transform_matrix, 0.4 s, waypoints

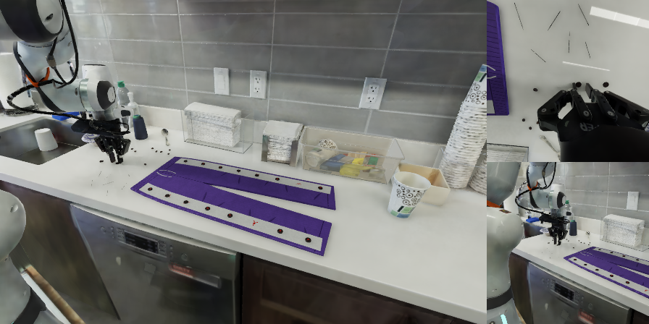R 471 401 16, -2 2 -100, -37 93 2, 29. Camera 28 -467 481, 74 47 -49, 55 -84 1
matrix: -0.929 -0.370 -0.023 0.471 -0.370 0.929 0.016 0.401 0.016 0.024 -1.000 0.016; gripper: 0.029

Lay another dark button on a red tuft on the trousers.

matrix: -0.936 -0.353 -0.004 0.466 -0.353 0.936 -0.007 0.397 0.006 -0.005 -1.000 0.011
